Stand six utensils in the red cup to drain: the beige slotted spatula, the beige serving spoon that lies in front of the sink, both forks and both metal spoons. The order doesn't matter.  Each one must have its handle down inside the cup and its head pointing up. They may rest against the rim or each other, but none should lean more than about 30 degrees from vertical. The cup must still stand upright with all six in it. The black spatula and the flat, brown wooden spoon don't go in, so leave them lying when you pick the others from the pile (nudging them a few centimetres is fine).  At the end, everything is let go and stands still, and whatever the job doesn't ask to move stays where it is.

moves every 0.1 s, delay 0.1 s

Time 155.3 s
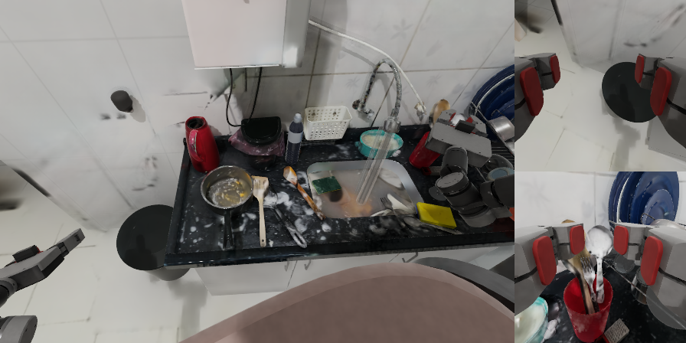C551 R674638415558518579581500441036e646578304 L341689327468567567590500543106e396623201 E476552

R500532500
R500530500
R499528500
R499520500
R499513499
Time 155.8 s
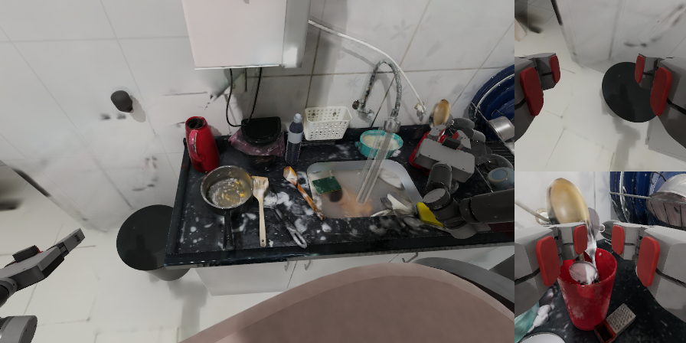C551 R674654415558518579581501441034e641591301 L341689327468567567590500543106e396623201 E476552

R500506500
hold
R500500500500500500516
R500499500500500500515
R500499500
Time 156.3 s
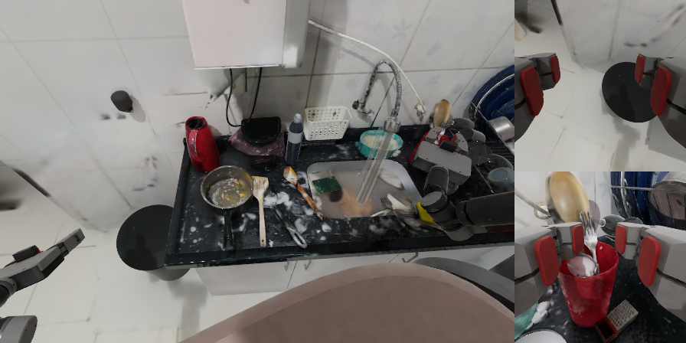C551 R674656415558518579581501441049e640593301 L341689327468567567590500543106e396623201 E476552

hold
R494496493499500501500
R489492486498500502500
R485490481496500503506
R483488477494500504507
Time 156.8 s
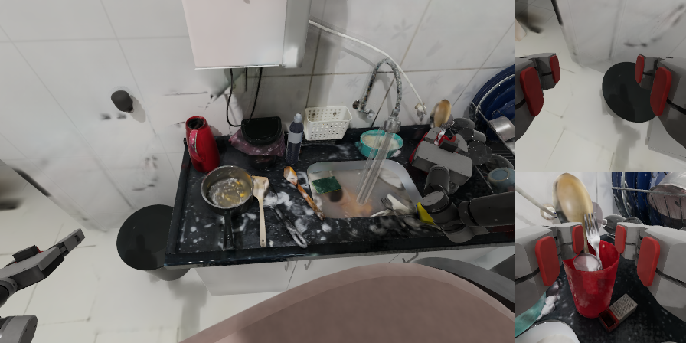C551 R670654411558521579580502441051e642590301 L341689327468567567590500543106e396623201 E476552

R485490480494500505507
R488492485494500504508
R494495492496499502500
R498498499
hold
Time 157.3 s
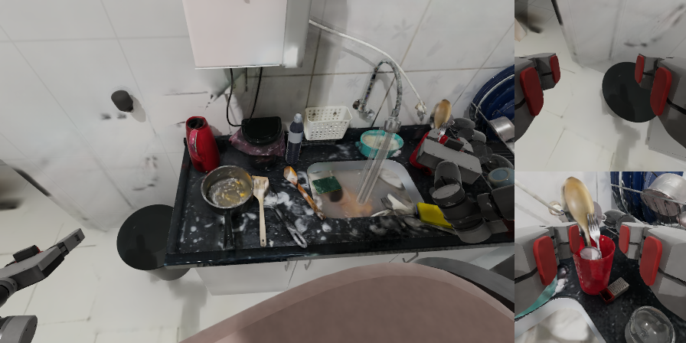C551 R665650404556531577580502441060e647578302 L341689327468567567590500543106e396623201 E476552

hold
hold
hold
hold
hold
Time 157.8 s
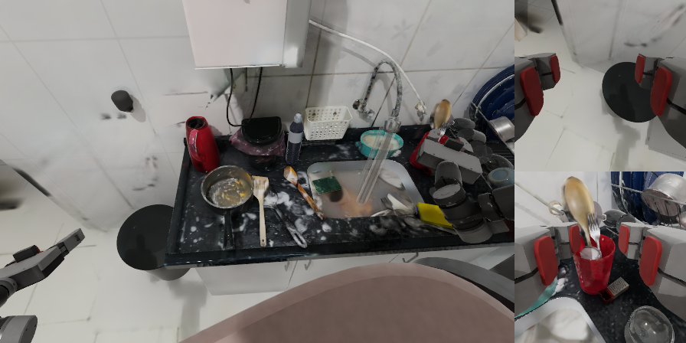C551 R665650403556531577581502441059e647578302 L341689327468567567590500543106e396623201 E476552

hold
hold
R494498492497503503500
R488496483494507507500
R478498473488513516500
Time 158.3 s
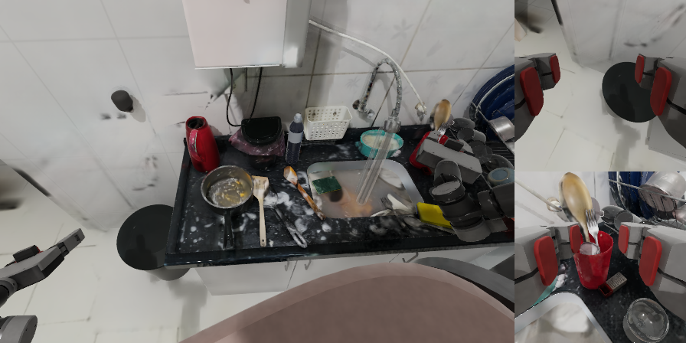C551 R663650400558536573578502438059e647576303 L341689327468567567590500543106e396623201 E476552

R471501463482518523500
R464498461481521527500
R463498460482524528500
R467498465487530528500
R472498470492536527500
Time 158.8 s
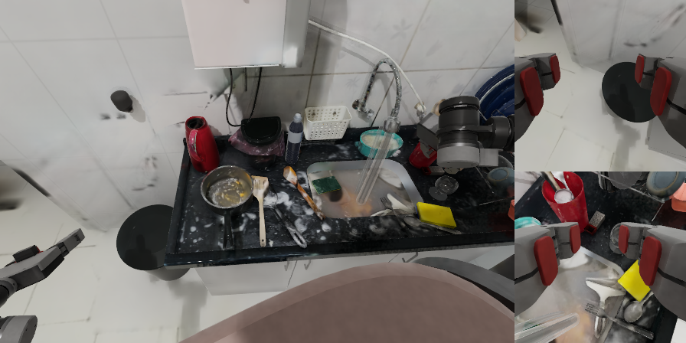C551 R649652378552580530544505410059e644565311 L341689327468568566590500543106e396623201 E476552

R480501480499540521500
R488506486504543516500
R492507490506543513500
R497507491506544510500
R497508492507544509500
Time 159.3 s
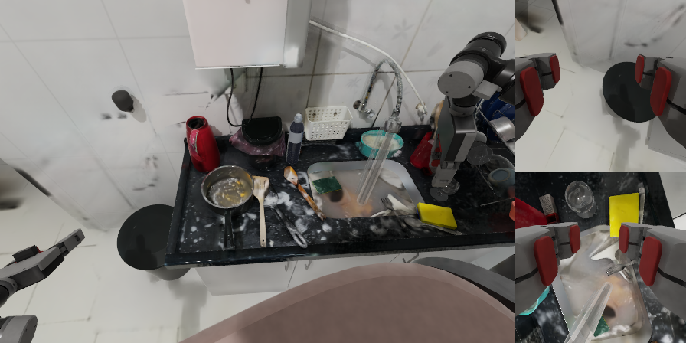C551 R643655367531595500462512408060e640567316 L341689327468568566590500543106e396623201 E476552

R497508491507544509500
R499507491507544509500e507505488
R499508491507544510500e509508484
R500508489506544508500
R499510488505544507500
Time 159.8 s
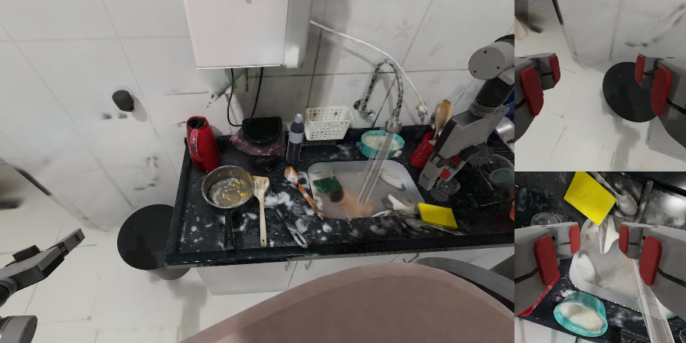C551 R641659363510599496404509472060e642573311 L341689327468568567590500543106e396623201 E476552

R499511488505544505500
R499512487504545504500
R498514487503545503500
R497515487501545501500
R497515486500544501500
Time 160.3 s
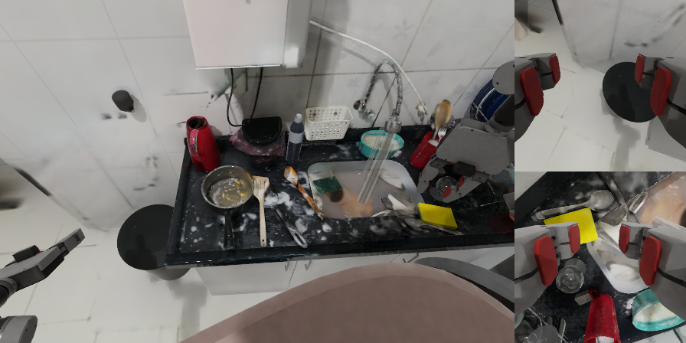C551 R640665356501600500418500558060e640587302 L341689327468567567590500543106e396623201 E476552

R497515486500544500500
R497516487500545500500
R497516489500545501500e478526495
R496517492500542501500e477523498
R494516496500538501500
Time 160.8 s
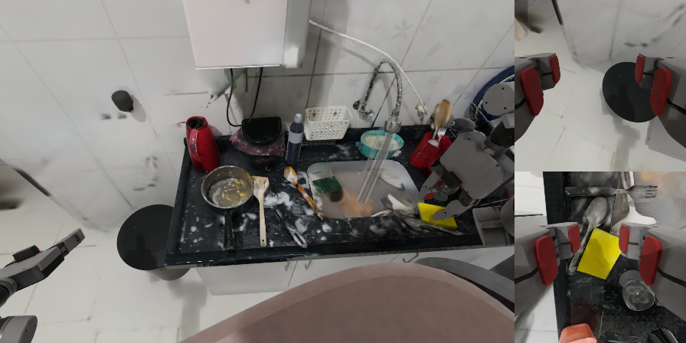C551 R640674348501600499493501600060e632600298 L341689327468568567590500543106e396623201 E476552

R496512497500528500500
R497508498500519500500
R499504498500509500500
hold
hold
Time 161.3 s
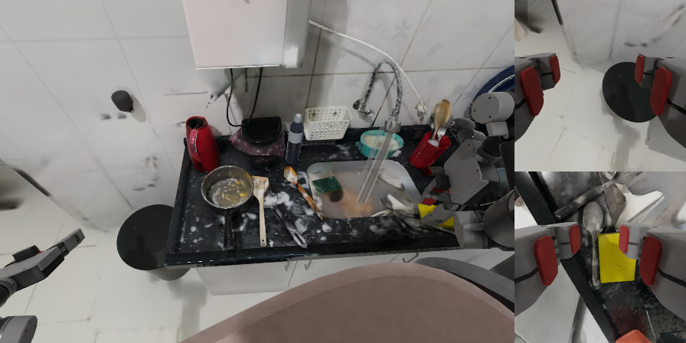C551 R639679347501600500532500595060e626606297 L341689327468568566590500543106e396623201 E476552

hold
R495504500500494500500
R491509499500488500500
R488514497500484500493
R486516496500481500493
R491516496500488500500
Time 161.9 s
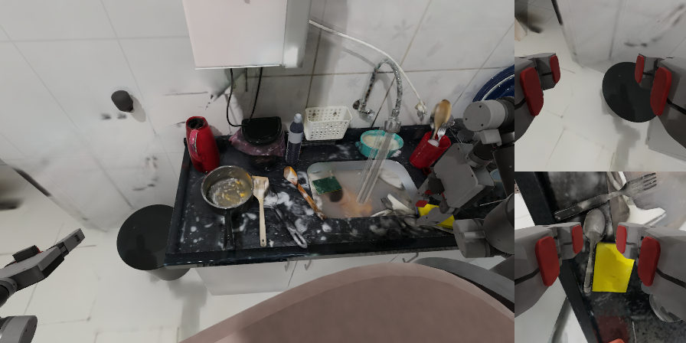C551 R635683348501600501513499599051e626607295 L341689327468568566590500543106e396623201 E476552

R497516498500496500500
R499509499
R500502499
hold
hold
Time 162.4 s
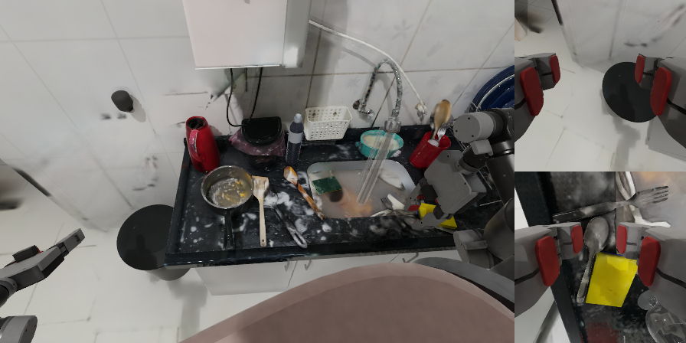C551 R633688347500600501505499600052e625609292 L341689327468568566590500543106e396623201 E476552

hold
hold
hold
hold
hold
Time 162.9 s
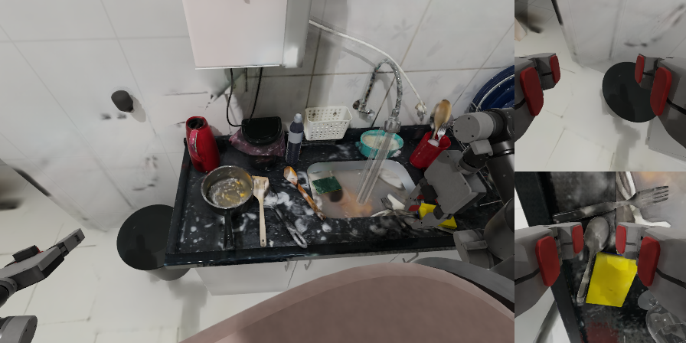C551 R633688347500600501505499600051e625609292 L341689327468568566590500543106e396623201 E476552

hold
hold
R501502498500499500500
R502503495500498500500
R501505496
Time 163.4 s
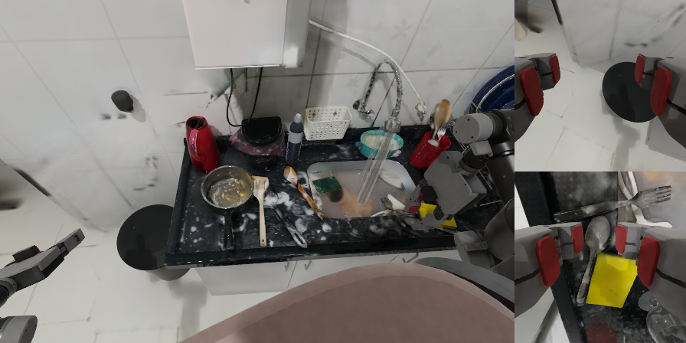C551 R633688346501600500504500600050e625609292 L341689327468568566590500543106e396623201 E476552

R500507499
R500504500
R500502499
hold
hold
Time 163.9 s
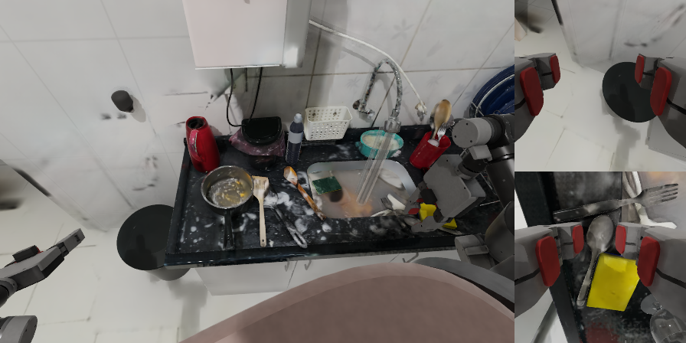C551 R633691346500600501503499600050e625610290 L341689327468568566590500543106e396623201 E476552

hold
hold
hold
hold
hold
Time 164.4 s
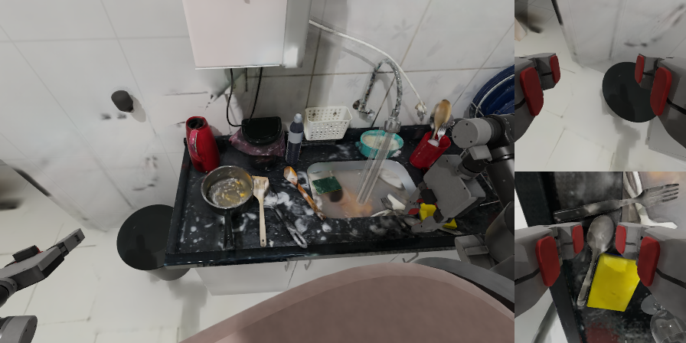C551 R633691345500600501503499600051e625610290 L341689327468568566590500543106e396623201 E476552

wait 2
R500501502500500500505
R500502503500500500505
R500503501
R500504500
R500504500
R500503500
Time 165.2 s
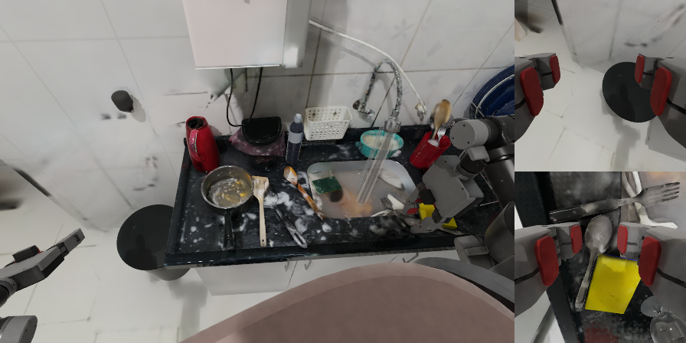C551 R633692346500600501503499600055e625610290 L341689327468568566590500543106e396623201 E476552

hold
hold
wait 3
R500501500
hold
hold
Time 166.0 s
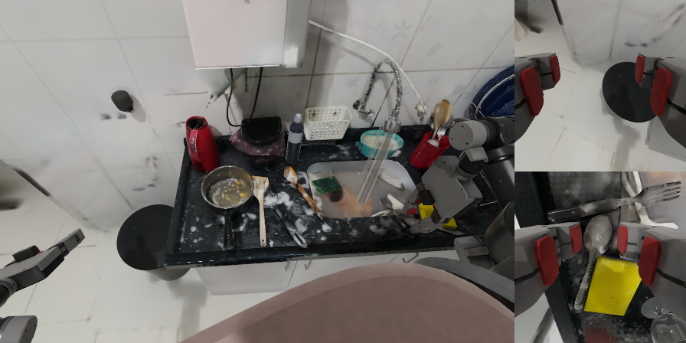C551 R633693346500600501503499600055e625610290 L341689327468568566590500543106e396623201 E476552

hold
hold
hold
R500501500
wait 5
R500501500
hold
hold
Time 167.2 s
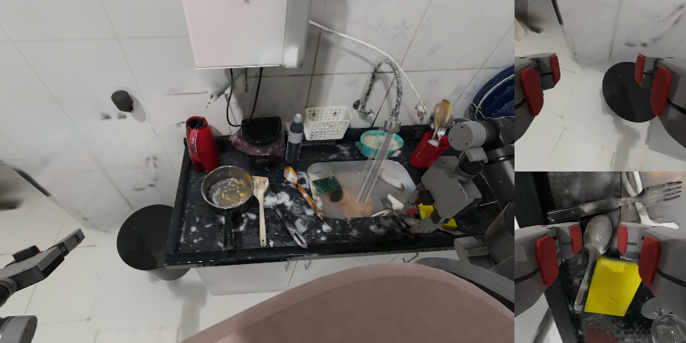C551 R633693346500600501503499600055e625610290 L341689327468568566590500543106e396623201 E476552

hold
hold
hold
hold
R500499500500500500495
R499499499499500500495
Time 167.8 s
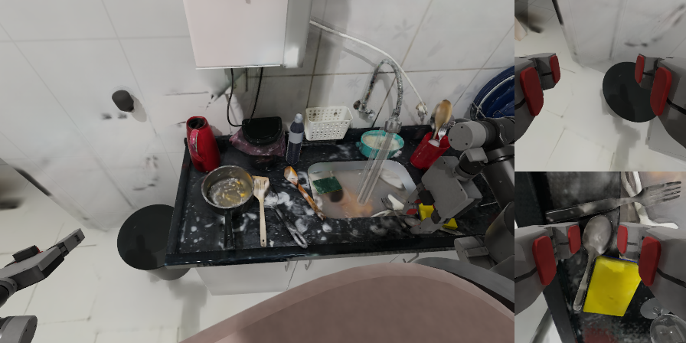C551 R634693346501600501503499600052e625610290 L341689327468568566590500543106e396623201 E476552

R499500499500500500494
R499500499500500500495
hold
R499500501500500500495
R499500500500500500495
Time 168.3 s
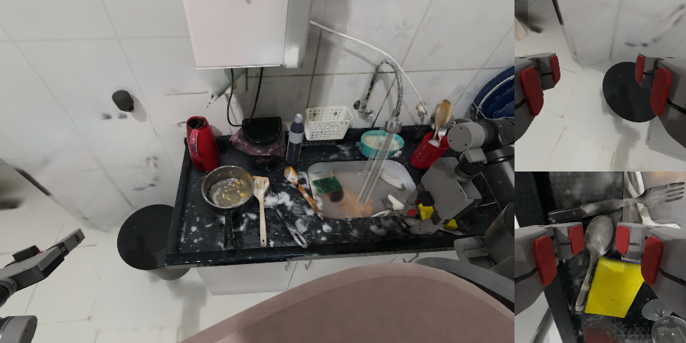C551 R633694346501600500503500600040e625610289 L341689327468568566590500543106e396623201 E476552

R500499500500500500508
R500498500500500501500
R500497500501500502500
R500495500501500504506
R500493501501500505500
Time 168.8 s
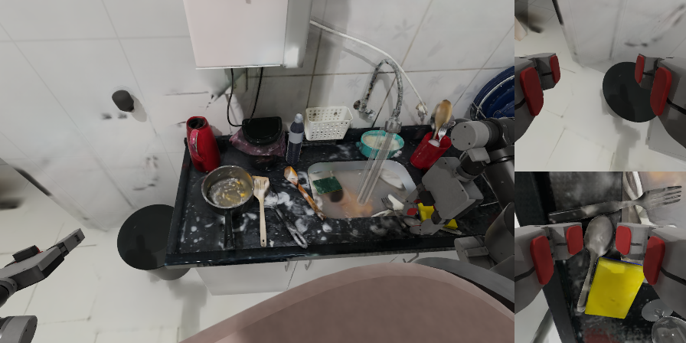C551 R633693346498600501503499600037e625610289 L341689327468568566590500543106e396623201 E476552

R501495501501500503500
hold
hold
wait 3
R500500500500500498512
R500500501499500496512
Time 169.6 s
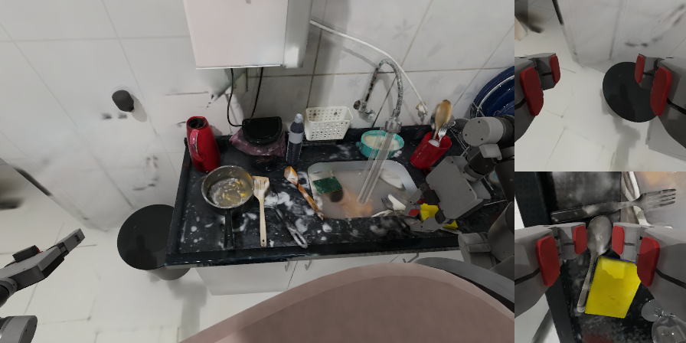C551 R633691346495600502503498600040e626609289 L341689327468568566590500543106e396623201 E476552

R500501500499500496510
R501502500499500496510
R500504500
R500504500
R500503500
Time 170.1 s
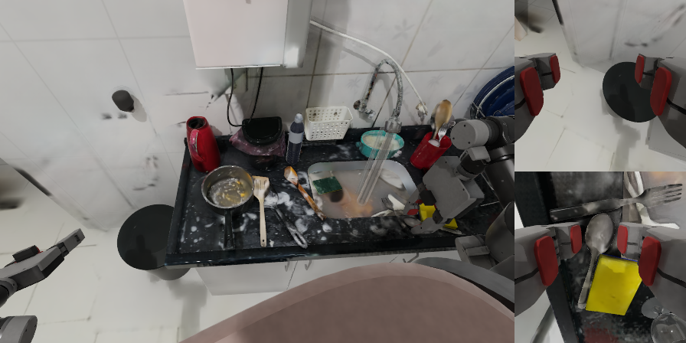C551 R634693346500600500503500600055e626610290 L341689327468568566590500543106e396623201 E476552

R500502500
R499502500500500499495
hold
hold
R499501500
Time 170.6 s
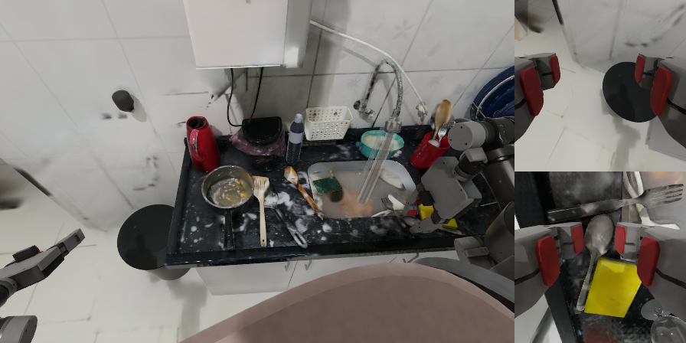C551 R633693346500600500503500600048e625610290 L341689327468568566590500543106e396623201 E476552

hold
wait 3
R500499501
R500499503
R500499504
R499499504
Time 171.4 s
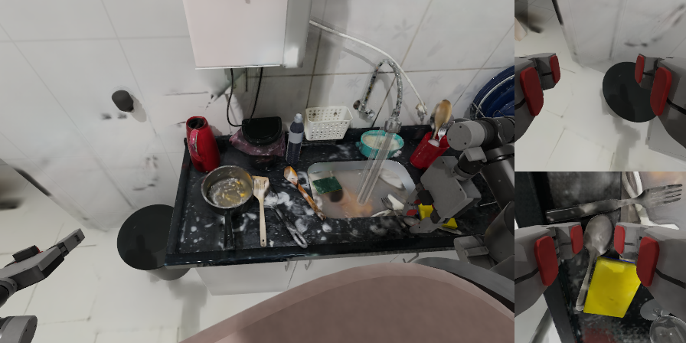C551 R633694346501600500502500600048e625610291 L341689327468568566590500543106e396623201 E476552

R499500504499501500500
R500500504
R500500503497500500500
R500501501495500500500
R500501501496500499500
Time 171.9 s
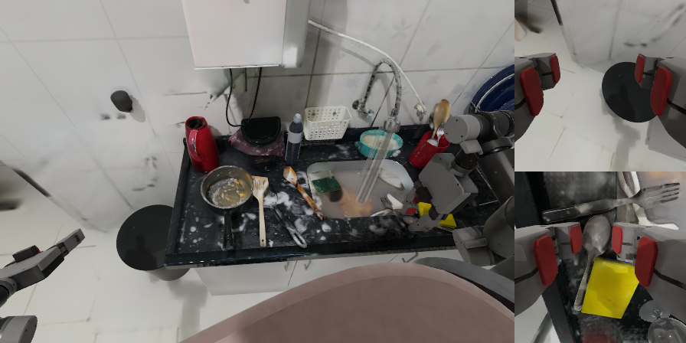C551 R633693348500600497503503600046e625608294 L341689327468568566590500543106e396623201 E476552

hold
R500500500500500500500
R500500500
hold
hold
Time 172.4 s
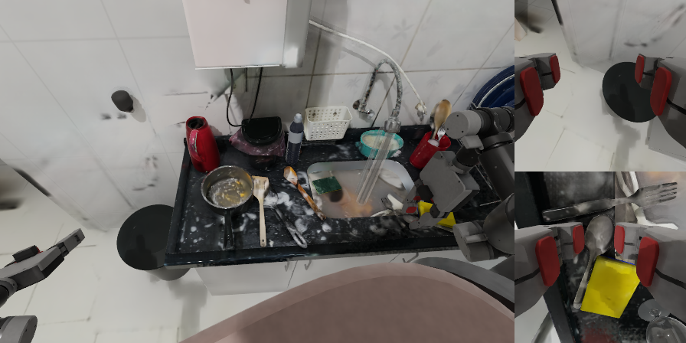C551 R633693348499600496503504600047e626607296 L341689327468568566590500543106e396623201 E476552

hold
hold
hold
hold
hold
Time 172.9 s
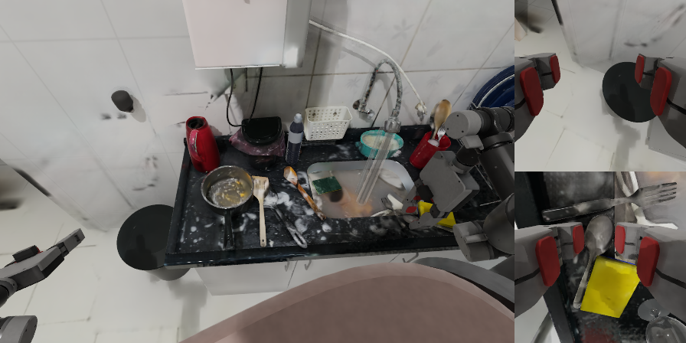C551 R633693349499600496503504600048e626607296 L341689327468568566590500543106e396623201 E476552

hold
hold
hold
hold
hold
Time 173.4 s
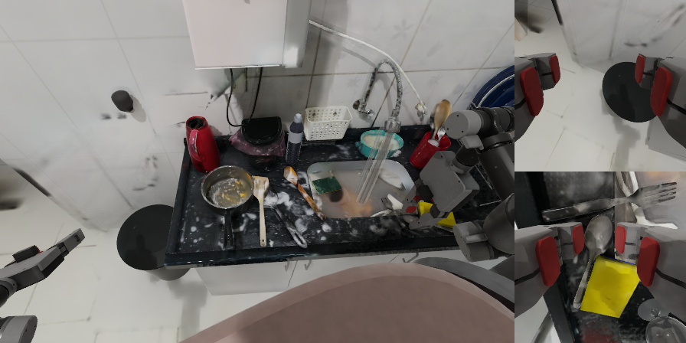C551 R633693349499600496503504600048e626607296 L341689327468568566590500543106e396623201 E476552

hold
hold
hold
hold
hold
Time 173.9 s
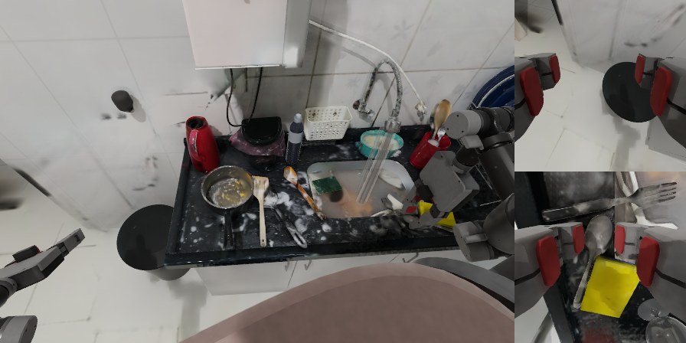C551 R633693349499600496503504600048e626607296 L341689327468568566590500543106e396623201 E476552

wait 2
R499500499500500499505
R497500498500500499505
R498501499
R499501500
R500501500
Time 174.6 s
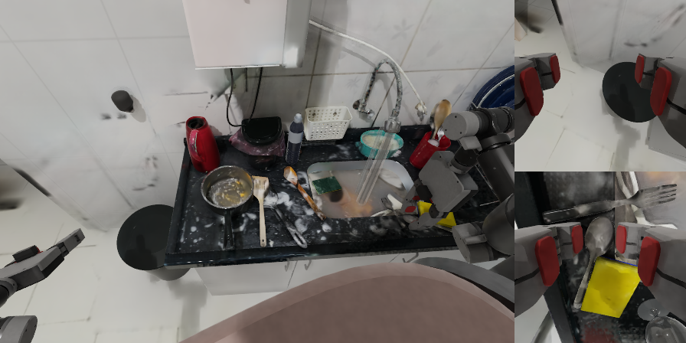C551 R633693348500600496503504600052e625607296 L341689327468568566590500543106e396623201 E476552

hold
hold
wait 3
R500501499
hold
hold
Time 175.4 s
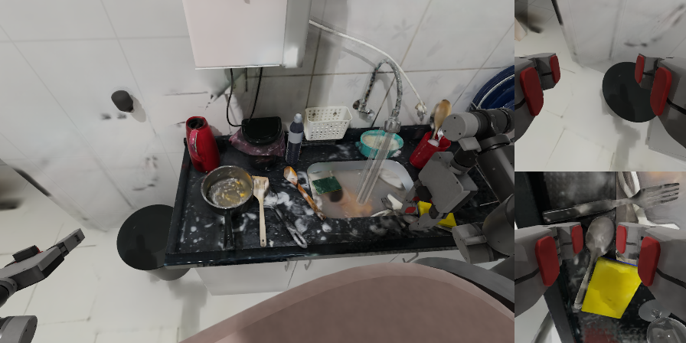C551 R633693348500600496503504600052e625607296 L341689327468568566590500543106e396623201 E476552

hold
hold
hold
R499501500
R500502500
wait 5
R500501500
hold
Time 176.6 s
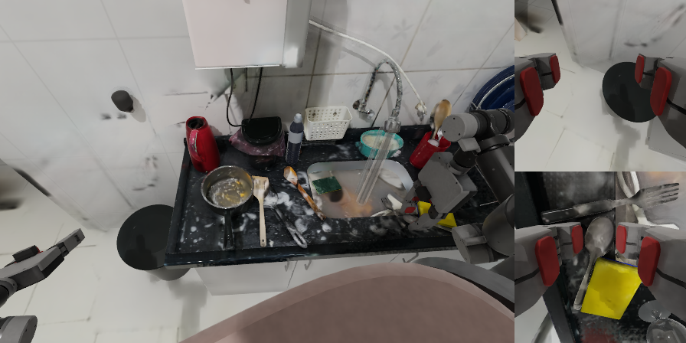C551 R633694348500600496503504600052e625607296 L341689327468568566590500543106e396623201 E476552

hold
hold
hold
hold
R500501500
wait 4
R500500500500500500495
R500500500500500500495
R500500500500500500496
R499500500
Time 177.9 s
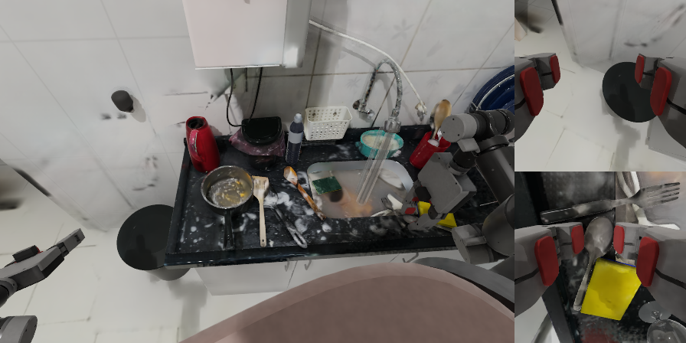C551 R633694348500600496503504600043e625608296 L341689327468568566590500543106e396623201 E476552

R500500500500500500505
R500500501
hold
R499500500500500500506
R500499500500500501500
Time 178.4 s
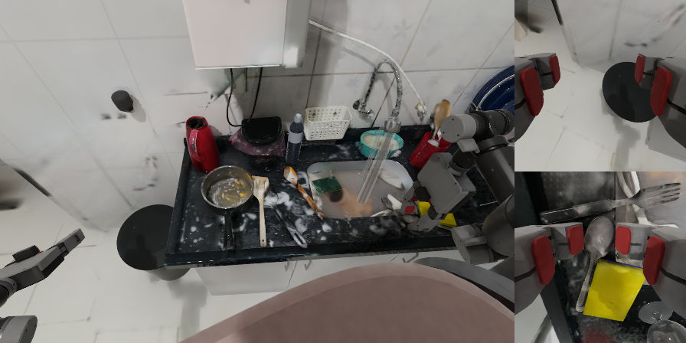C551 R633694348500600496503504600037e625608295 L341689327468568566590500543106e396623201 E476552

R501497500501500502500
R500494500502500504500
R500492500502500506500
R501495500501500503500
hold
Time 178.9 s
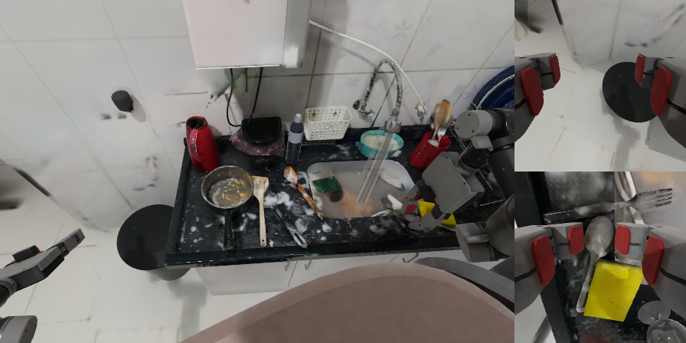C551 R633692348494600498503502600037e627607294 L341689327468568566590500543106e396623201 E476552

hold
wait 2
R499496501501501503500
R499491501502501506500
R498489501502501506500
R496489502501501505500
